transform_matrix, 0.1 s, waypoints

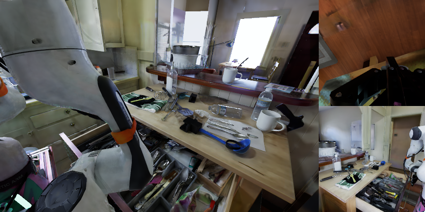R 197 -378 -132, 15 -8 -99, 25 97 -4, 0. Camera 177 -527 415, 60 66 -45, 75 -66 3
matrix: -0.957 0.250 0.149 0.197 0.240 0.967 -0.082 -0.378 -0.164 -0.043 -0.985 -0.132; gripper: 0.000

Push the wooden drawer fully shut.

matrix: -0.951 0.231 0.208 0.256 0.224 0.973 -0.055 -0.369 -0.215 -0.006 -0.977 -0.130
